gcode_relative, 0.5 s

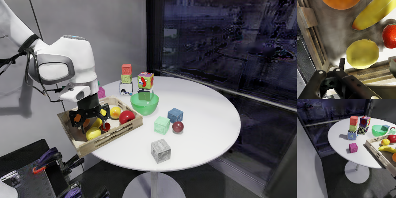R 348 10 59, -2 -1 -100, 95 -32 -1, 75. Camera 178 -490 459, 60 64 -48, 72 -69 -1

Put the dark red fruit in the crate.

G91 G1 X59.8 Y-41.5 Z11.2 A-0.3 B-0.2 C5.1 S74.8
